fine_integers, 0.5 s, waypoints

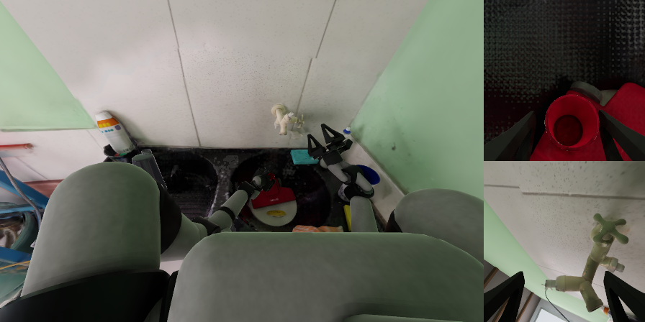R 544 -232 264, 79 41 45, 41 20 -89, 76. L 564 -102 -52, 59 -62 -52, -75 -66 -6, 58. Base. Camera 63 59 609, 69 -1 -73, 0 -100 1
54398,-23209,26416,-9865,5998,-9853,7554,56381,-10187,-5194,22296,-10537,12993,5806,0,0,0

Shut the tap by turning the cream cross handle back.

54396,-23211,26418,-9855,6005,-9857,7660,52049,-5324,2352,21778,-10016,13557,5905,0,4,1
